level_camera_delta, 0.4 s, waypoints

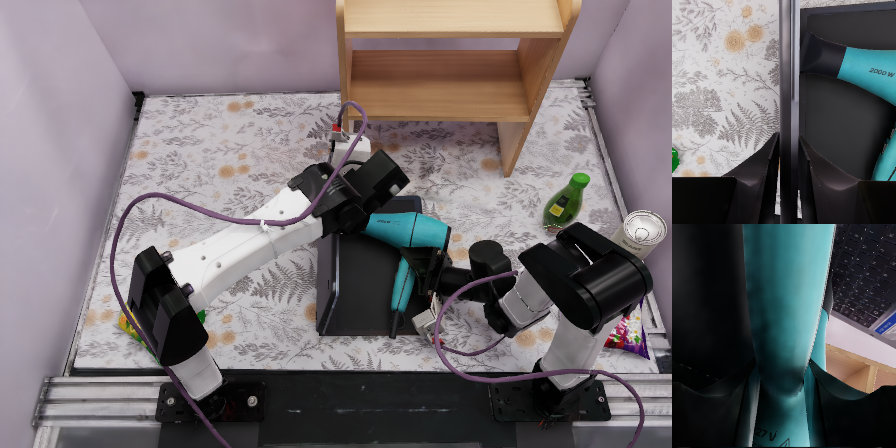R 95 916 440, -88 34 34, -36 -93 1, 32. L -44 760 452, -14 74 65, 98 19 -1, 13. Camera 959, -5 87 49, 100 5 0

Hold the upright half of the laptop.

R501503515503508499488 L500499501501500500487
